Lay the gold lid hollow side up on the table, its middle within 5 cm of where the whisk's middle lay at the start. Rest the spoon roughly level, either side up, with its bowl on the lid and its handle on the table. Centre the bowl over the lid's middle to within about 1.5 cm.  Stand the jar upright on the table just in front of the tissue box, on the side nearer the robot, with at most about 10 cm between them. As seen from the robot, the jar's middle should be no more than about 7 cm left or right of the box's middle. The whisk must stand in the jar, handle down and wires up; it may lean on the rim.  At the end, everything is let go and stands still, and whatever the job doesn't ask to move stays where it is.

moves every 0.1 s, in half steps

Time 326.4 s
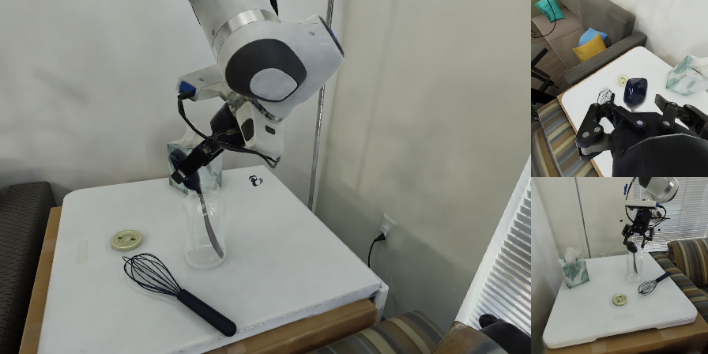C526 R465570392434572521530499595088e437483290

R492518507509496511500
R492516507508496509500
R496512505506496506500
R499506505507496503500
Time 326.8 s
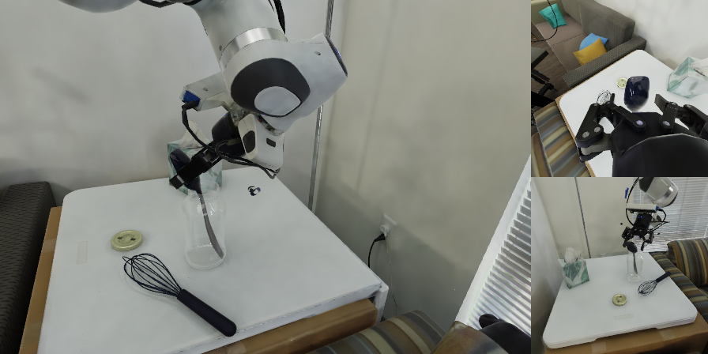C526 R464573393431568522530499596088e438487290

R499502505505496501500
R498500504504496500500
hold
hold
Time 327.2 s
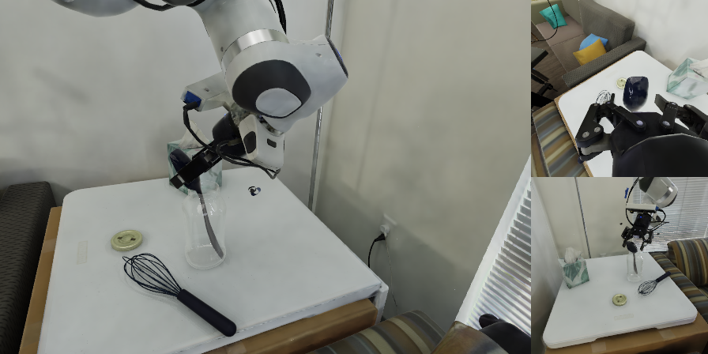C526 R464572393430568523529498596088e439488290

hold
hold
hold
R502502499500500500460
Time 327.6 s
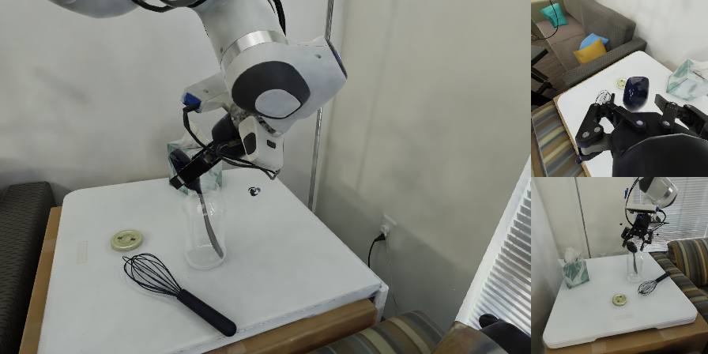C526 R464573393430568522528497596088e439488290

R502502499500500500460
R502500499500500500460
R500500500500500500460
R500500500500500500460
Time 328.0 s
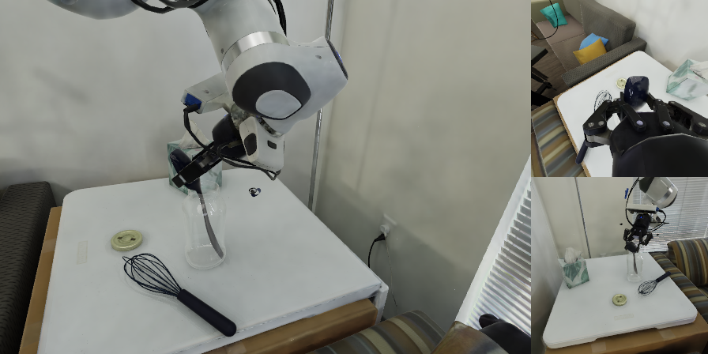C526 R464573393430568523528497596054e439488290

R500500500500500500460
R500500500500500500460
R500500500500500500460
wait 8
R492454502
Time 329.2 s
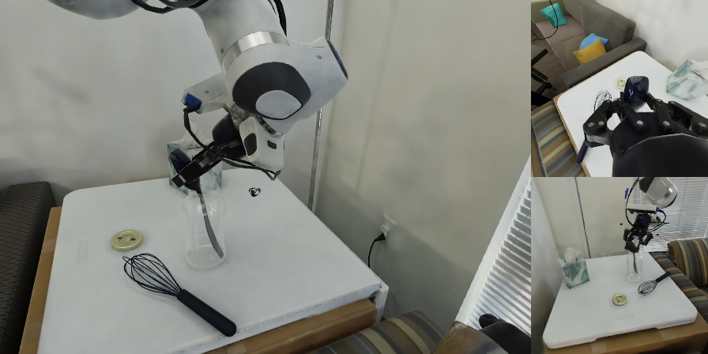C526 R464572393430568523528497596054e439488290

R485408502
R477364500
R473336497
R468328493496504500490
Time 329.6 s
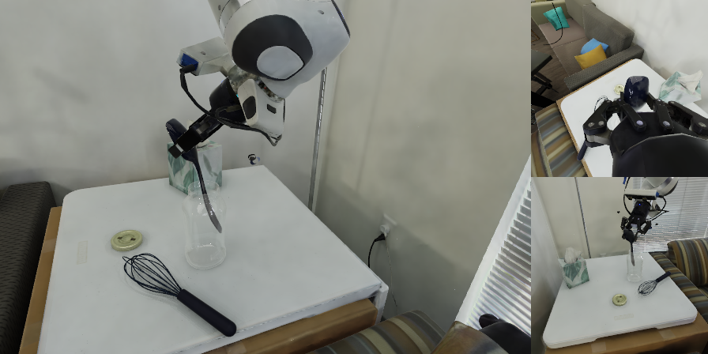C526 R462556396430567523526494596054e437482289

R465332488493504500490
R460340484494504501490
R460346484492504502490
R487378470493500492490
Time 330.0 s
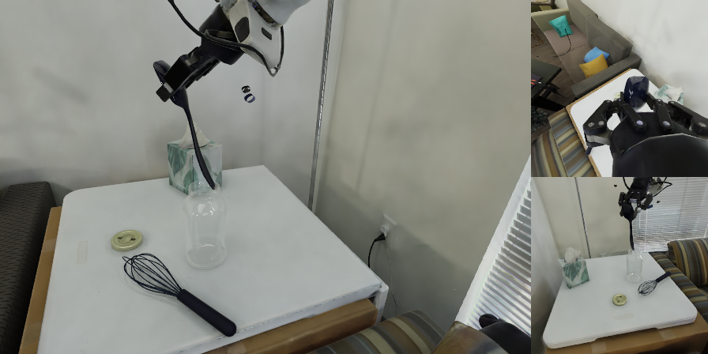C526 R459534396430568523525494596054e434472286

R518406459495496480490
R547462449495492473490
R566506442495488468490
R575534442497486467490
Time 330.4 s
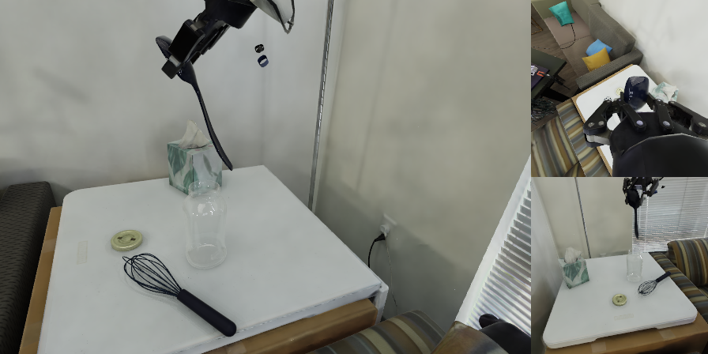C526 R465524390437575520520491598054e433466284

R553534457497488476490
R550542463498488473490
R551554465500486469490
R556564465500486465490
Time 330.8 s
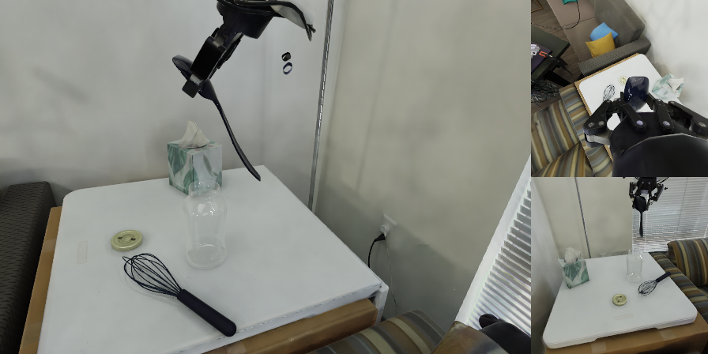C526 R473530385445582516512489599054e433466283

R555574463501486462490
R552576462501484462490
R545574459501484462490
R540574458500484461490
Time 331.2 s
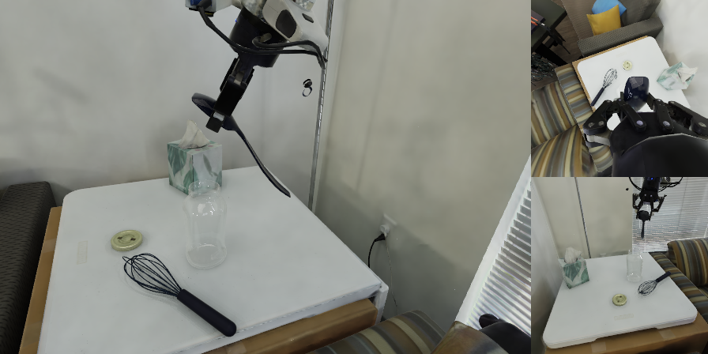C526 R482543382457589514503486599054e432466283

R539574456500482461490
R536572455500482461490
R533574455500482461490
R532576453500482461490
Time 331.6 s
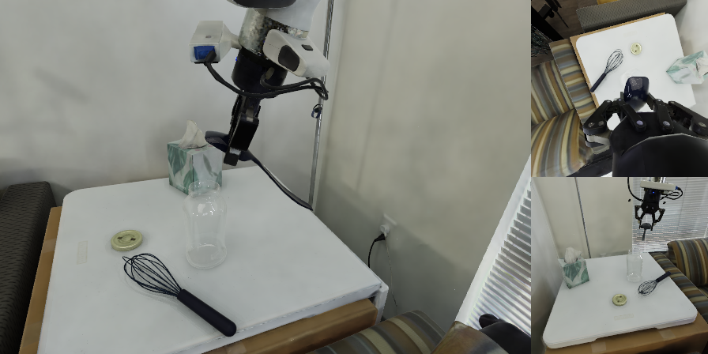C526 R488556380472595512492485599054e430464284

R531576454501482462490
R531576454501482462490
R529574455503482461490
R529574455503482461490
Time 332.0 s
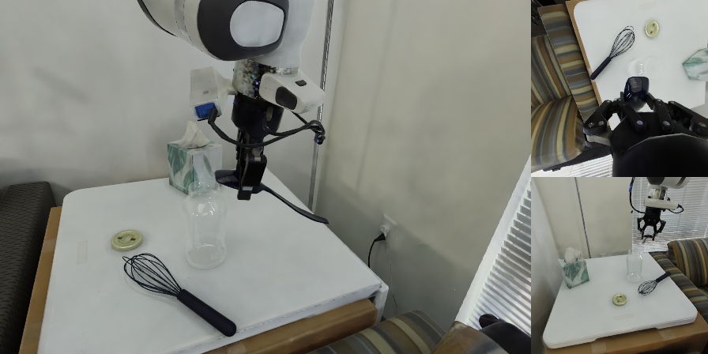C526 R494571377487598512482486597054e428463284

R518544459500486469490
R518544459499486470490
R522548463499484468490
R529562462502482464490
